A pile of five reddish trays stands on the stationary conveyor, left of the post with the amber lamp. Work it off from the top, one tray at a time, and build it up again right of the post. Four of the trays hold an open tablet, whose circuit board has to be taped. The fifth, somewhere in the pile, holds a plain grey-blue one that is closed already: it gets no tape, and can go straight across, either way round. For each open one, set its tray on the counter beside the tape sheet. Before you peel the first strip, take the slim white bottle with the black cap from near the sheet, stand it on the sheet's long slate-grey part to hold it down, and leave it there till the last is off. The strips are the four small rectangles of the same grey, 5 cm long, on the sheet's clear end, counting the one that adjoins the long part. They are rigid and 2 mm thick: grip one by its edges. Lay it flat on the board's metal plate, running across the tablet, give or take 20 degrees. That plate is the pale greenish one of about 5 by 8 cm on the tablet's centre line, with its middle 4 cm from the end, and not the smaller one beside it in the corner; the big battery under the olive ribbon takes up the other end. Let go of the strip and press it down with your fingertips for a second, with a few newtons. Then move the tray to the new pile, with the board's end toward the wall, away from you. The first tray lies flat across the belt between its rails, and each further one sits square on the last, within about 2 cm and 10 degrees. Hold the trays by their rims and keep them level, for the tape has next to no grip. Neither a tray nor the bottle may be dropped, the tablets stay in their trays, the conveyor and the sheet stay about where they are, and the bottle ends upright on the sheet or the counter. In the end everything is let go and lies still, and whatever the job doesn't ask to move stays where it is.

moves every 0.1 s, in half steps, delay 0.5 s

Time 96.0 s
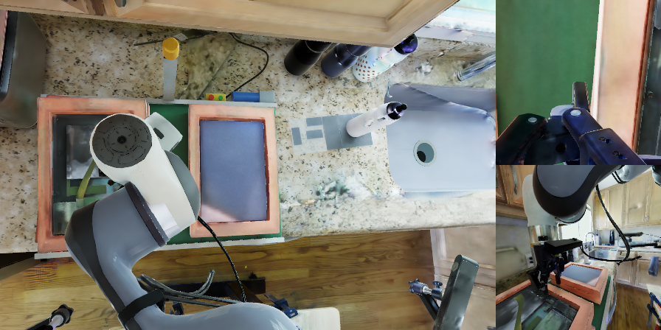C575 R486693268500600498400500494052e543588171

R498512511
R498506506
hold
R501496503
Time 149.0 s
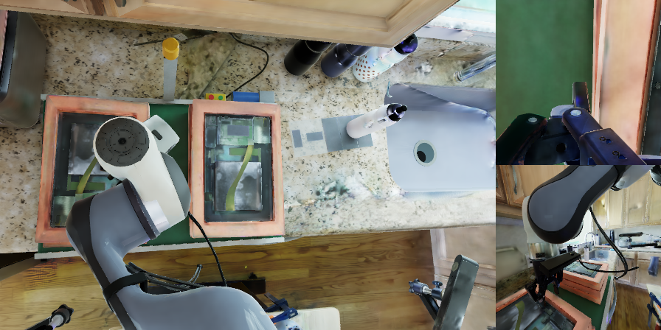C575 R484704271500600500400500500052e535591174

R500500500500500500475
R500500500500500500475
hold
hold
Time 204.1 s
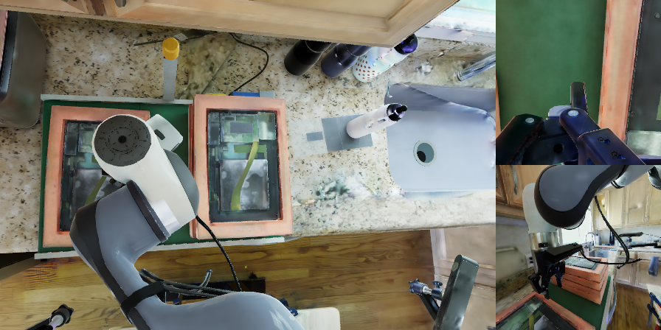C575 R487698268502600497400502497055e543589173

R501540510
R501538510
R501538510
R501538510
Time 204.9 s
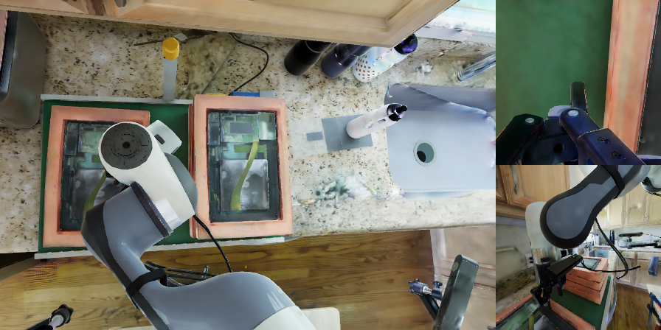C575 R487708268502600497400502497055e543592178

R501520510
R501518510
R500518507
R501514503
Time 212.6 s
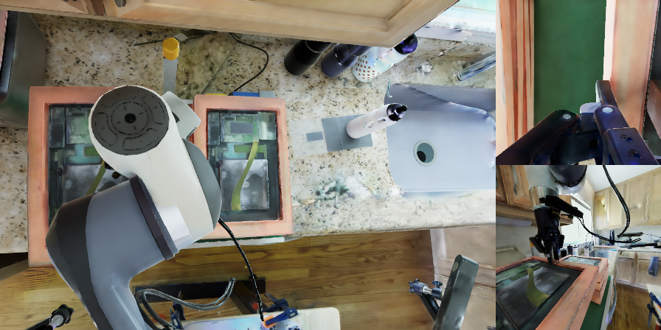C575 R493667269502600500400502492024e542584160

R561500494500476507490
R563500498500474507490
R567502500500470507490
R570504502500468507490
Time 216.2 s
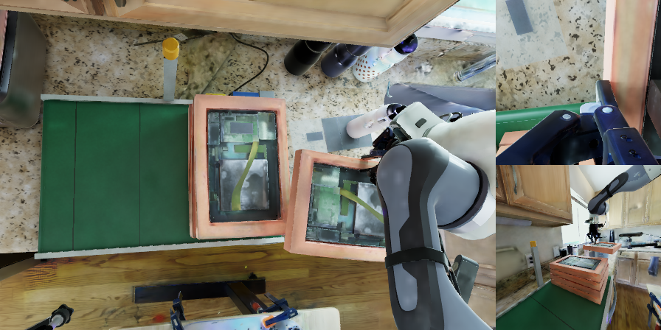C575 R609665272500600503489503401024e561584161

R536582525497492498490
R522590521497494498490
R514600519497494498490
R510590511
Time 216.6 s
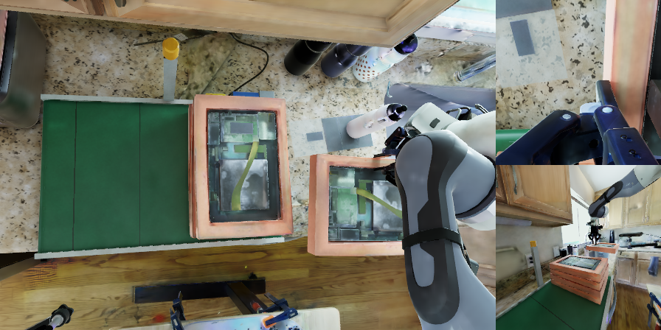C575 R619669274499600502498502400024e566587166

R506596509
R506600506
R504608505
R502594504
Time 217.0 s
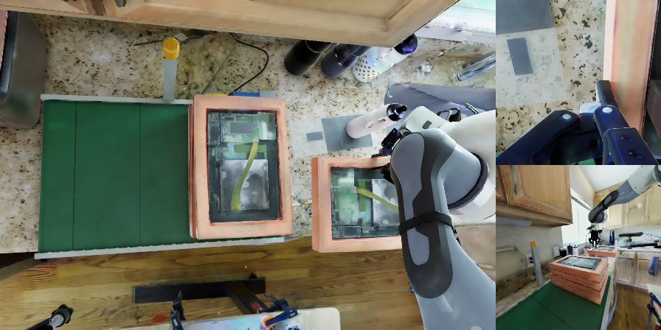C575 R624679276499600501501501400024e569589171

R502598504
R502600504
R500606504
R500594504
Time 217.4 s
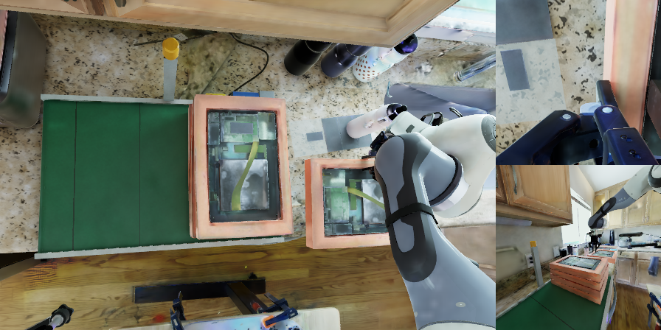C575 R625691276499600501502501400024e571592174

R498590503
R498580503
R497570505
R495564504
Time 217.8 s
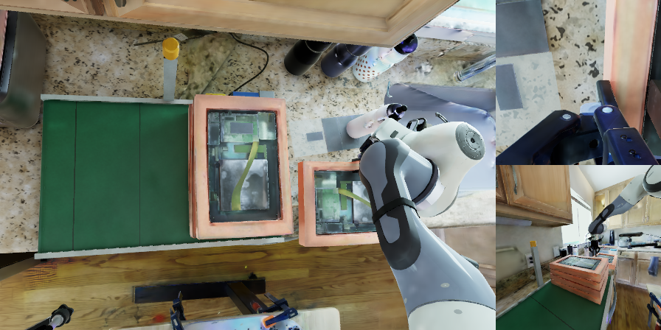C575 R625703276499600501501501400024e573594178

R495556504
R495550504
R493544503
R493542503
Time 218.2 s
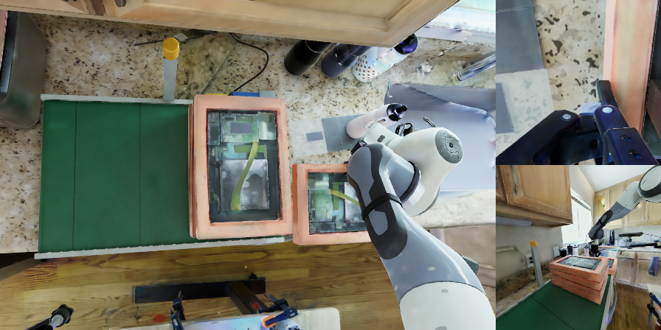C575 R625714276499600501501501400024e575597181

R493542503
R493542503
R492542502
R492536502
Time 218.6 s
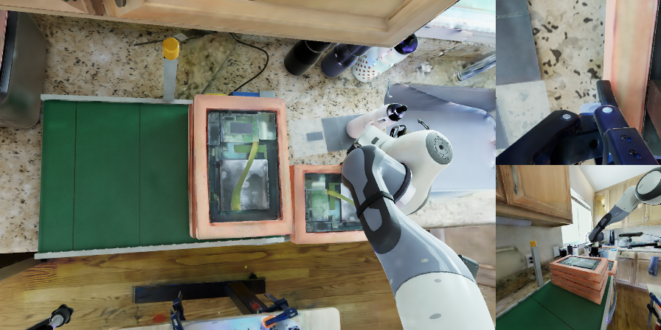C575 R626720276499600501501501400024e576599183

R492532502
R493528503
R493528503
R493528503
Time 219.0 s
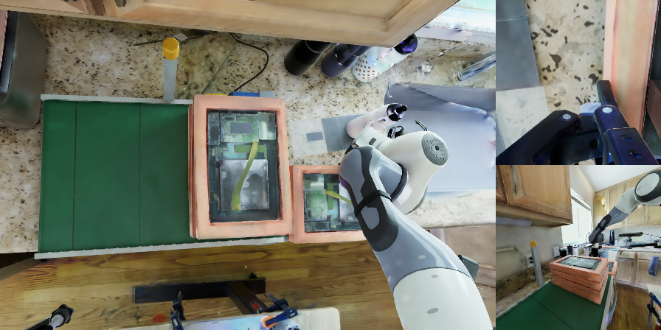C575 R626722277499600501501501400024e576600184

R493528503
R493526503
R498520503
R500514504
R499510502
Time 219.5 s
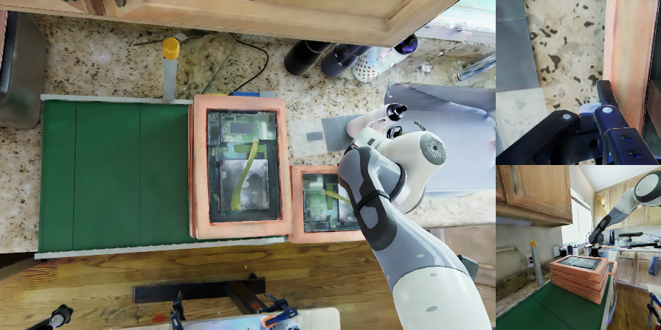C575 R626723276499600501502501400024e577600184

R499506502
hold
hold
hold
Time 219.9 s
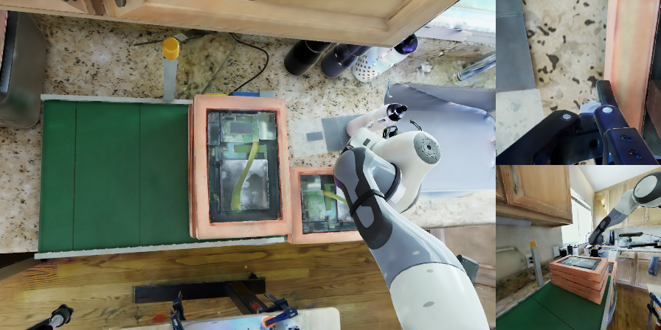C575 R625725276500600500504500400024e577601185

R499502502500502500514
R499502502500502500512
R499502502500502500512
R500500500500502500505
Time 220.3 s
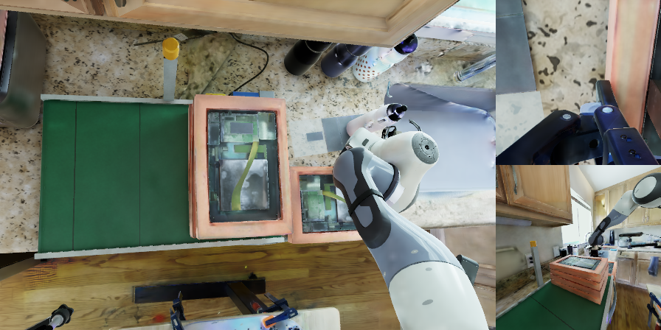C575 R625726277500600500504500400024e577602186

hold
R504496498
R504496498
R503496499
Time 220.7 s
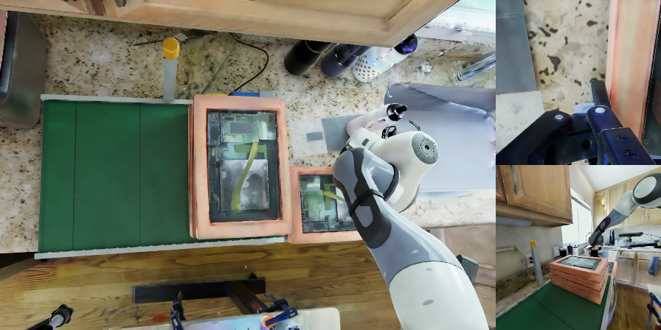C575 R625726277500600500504500400031e577602186

R501496498
R501496498
hold
R499478497
R499458497
R491440499500512500500
R482428498499524502500
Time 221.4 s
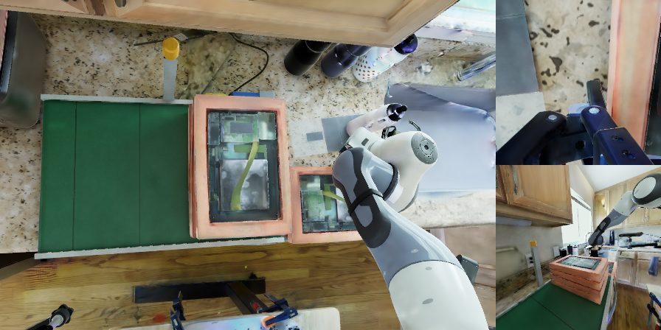C575 R625727277500600500503500400036e577602186

R471442498497536501537
R461462501496544502536
R455482504496548502536
R455496504498550503522
R457500504498550503508
R460498503498552503500
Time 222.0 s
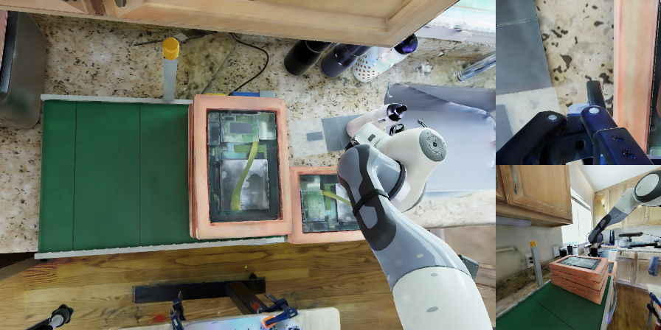C575 R625720279501600501495501400037e576600184

R459498505500552504500
R456498505500552504500
R459498509500552504500
R461498513500554504500
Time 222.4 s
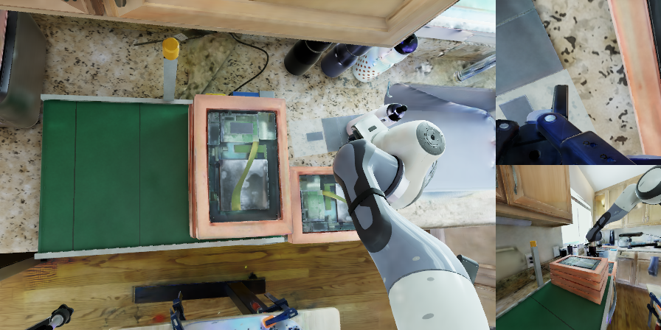C575 R620717281502600501471501404073e573599184

R467498519500554504500
R472498525500554504500
R478498534500552504500
R481502540500552504500
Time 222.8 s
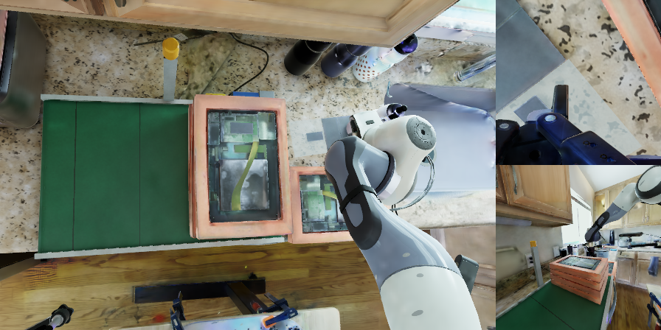C575 R616717283502600500449501414073e571599185

R487506551500552504500
R491508556498552506500
R495508563498552506500
R499508568498552506500
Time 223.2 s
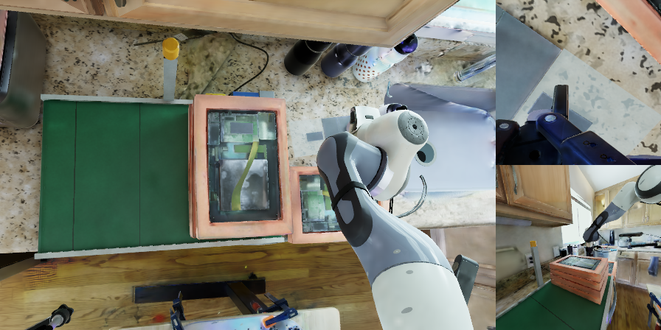C575 R612716285503600500425502434073e569599186

R502534568500548504500
R501554562500542504500
R498558548500530504500
R496562533498518503500
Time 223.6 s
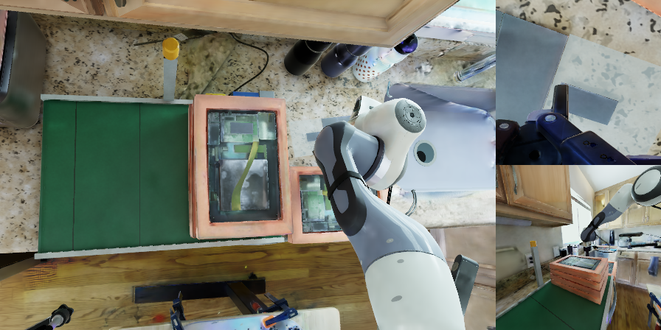C575 R610716291503600500412503453073e568601189

R496556521500510504500
R495546516501506503500
R494538513
R495532511
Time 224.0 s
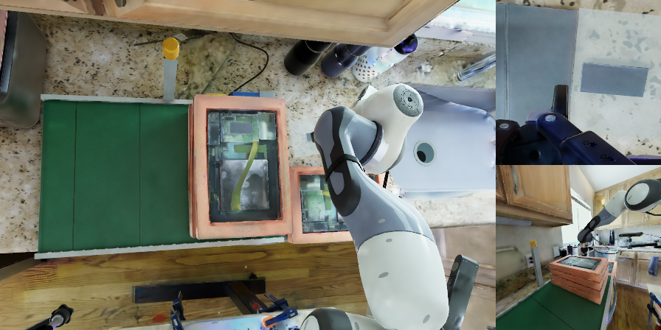C575 R611718299502600500403502477073e569608195

R495524511
R492522512
R492522512
R492522512
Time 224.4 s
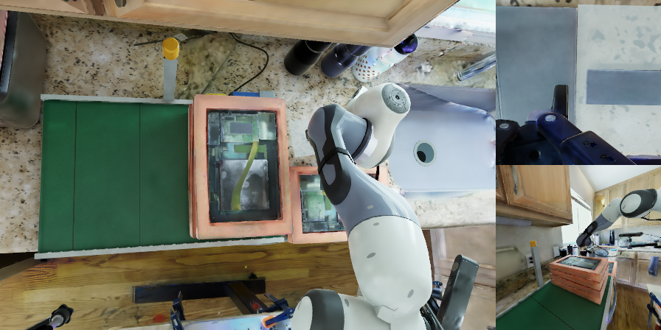C575 R611728302501600499401501484073e570614200

R492524512
R492520512
R492514512
R492510512
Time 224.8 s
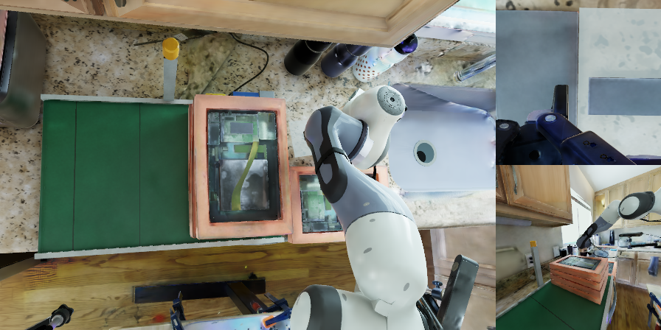C575 R612731302502600498401501485073e570616201

R492506512
R495504508
R497504505
hold
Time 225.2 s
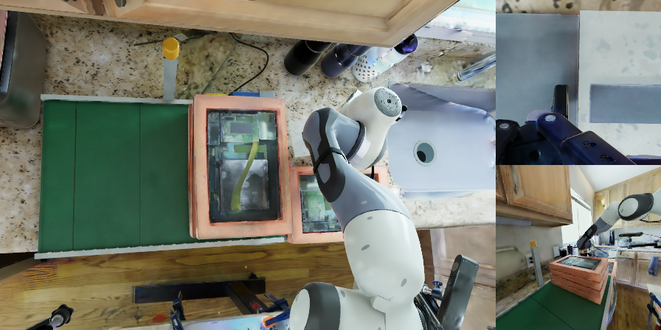C575 R612733302502600498401501485073e570617202

hold
hold
hold
hold
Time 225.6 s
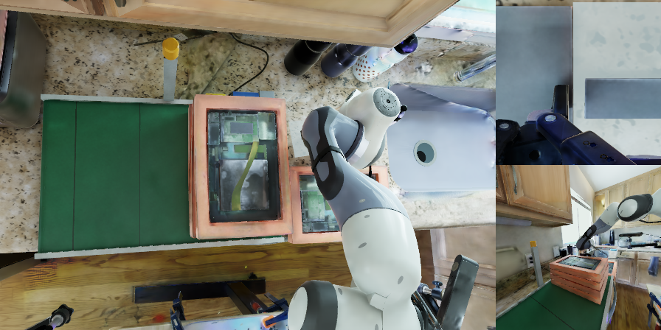C575 R611734303501600499401500486073e570618203

hold
hold
hold
R500498500500500500460
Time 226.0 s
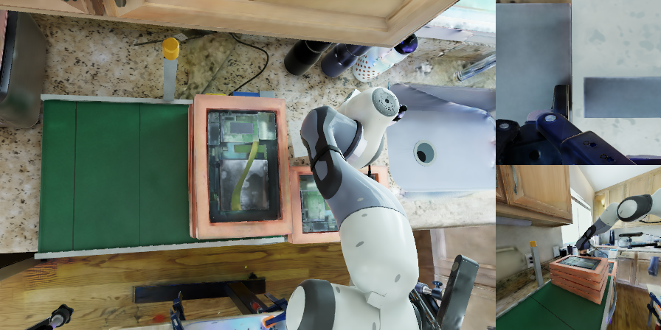C575 R611735303501600500401501486073e569618203

R500498500500500500460
R500498500500500500460
R502504497500500500460
R502504494500500500460
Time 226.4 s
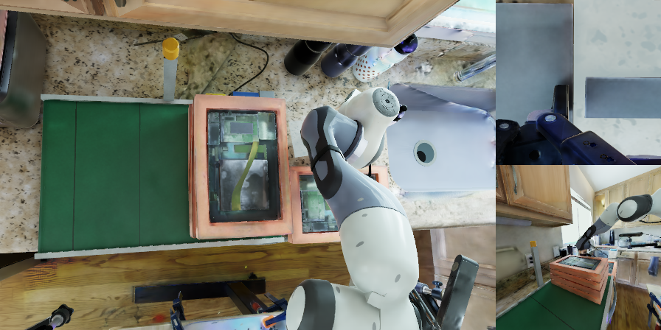C575 R611735303501600500401501485073e569618203

R500504496500500500460
R500504496500500500460
R500504496
R500504496
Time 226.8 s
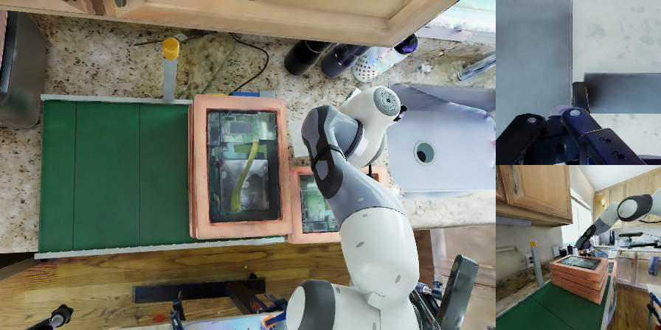C575 R611734304501600500401501485053e569618203

R500504496
R500504496
R500490496
R500476496
R500444496
R500414496
R496388483497490501490
R493374467497480501490
R489400446496466500490
R489436429496456500490
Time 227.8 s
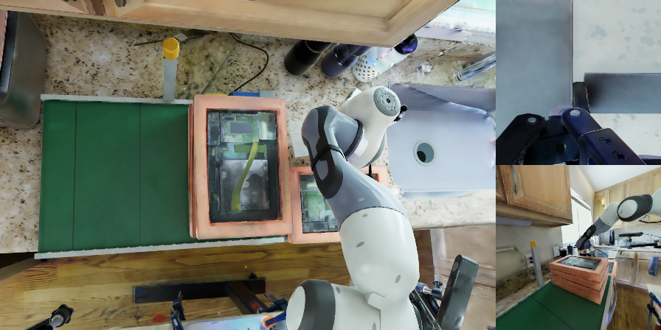C575 R611734304501600500401501486053e569617203

R484466417494450498490
R480482416494448498490
R481486422497448498490
R482484424499446497490
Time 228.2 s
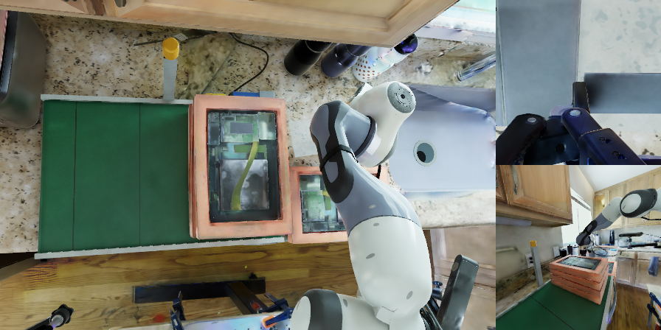C575 R611722304500600502402500480053e569613199

R482480424499446497490
R482476424499446497490
R484474425499446497490
R484474425502446497490
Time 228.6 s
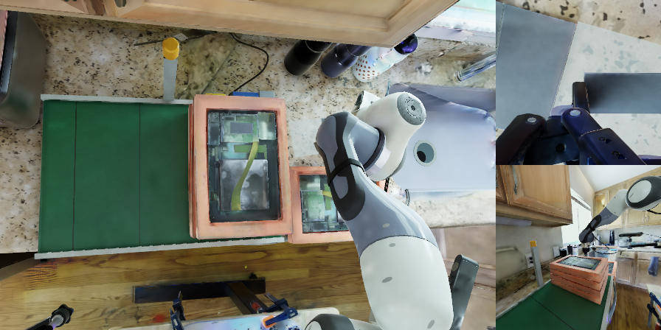C575 R611719294499600500410499457053e569605193

R485476427502446497490
R485476424500446496490
R485476424500446496490
R485476427500446496490
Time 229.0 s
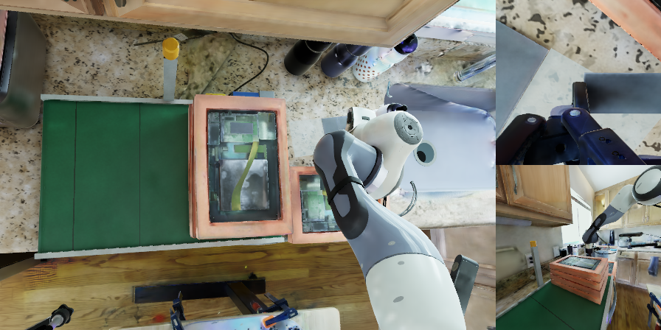C575 R610721285499600500423499436053e569600188

R487476428500446496490
R487478428500446496490
R487478428500446496490
R487478428500446496490
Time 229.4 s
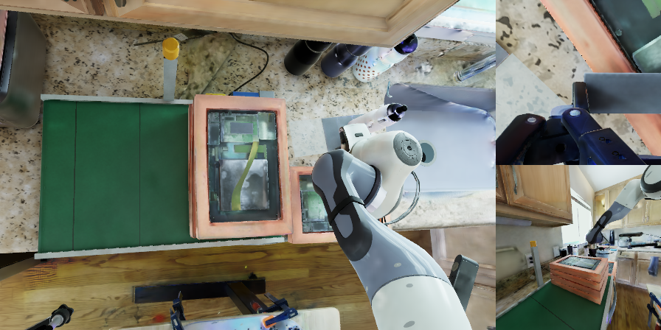C575 R608721274499600500446499416053e568595181

R489486436500452496490
R489490446500460496490
R492496457500466496490
R493492470500476496490
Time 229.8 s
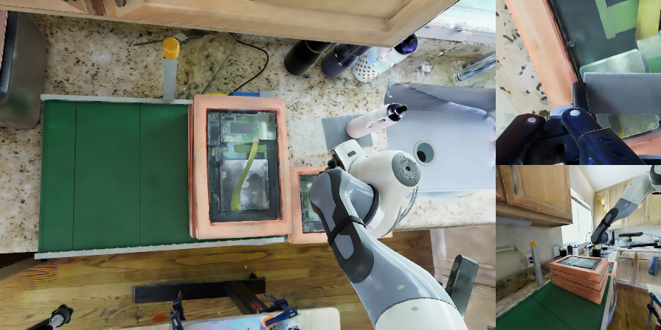C575 R607721264498600500471500404053e567591174

R497494482500484496490
R498494492500492496490
R500494496500494496490
R499498497500496496490
